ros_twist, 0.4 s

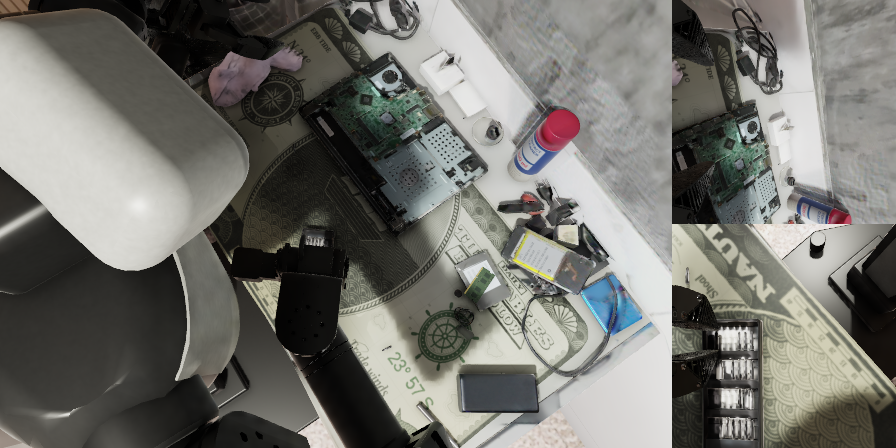R 199 -69 27, 0 0 -100, 63 78 0, 19. L 379 335 227, 79 -22 -58, -27 -96 1, 92. Camera 148 -201 964, 15 23 -96, 84 -54 0

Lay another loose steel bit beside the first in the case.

right_twist: {linear: {x: 0.001, y: 0.000, z: 0.000}, angular: {x: 0.00, y: 0.00, z: 0.00}}
right_gripper: {position: 0.034}
left_twist: {linear: {x: 0.000, y: 0.000, z: 0.000}, angular: {x: 0.00, y: 0.00, z: 0.00}}
left_gripper: {position: 0.092}
